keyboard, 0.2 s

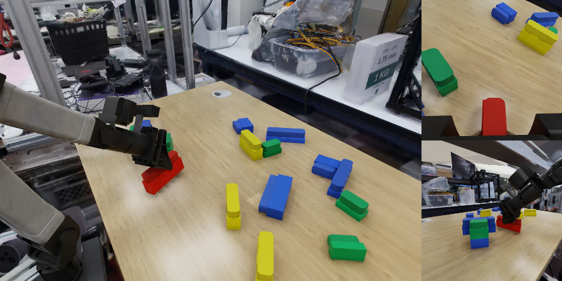R -151 465 578, 56 62 54, 80 -24 -55, 28. Camera 514, -3 55 83, 100 5 0

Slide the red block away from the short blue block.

> a1 f2 w1 i2 q1 j4 x28
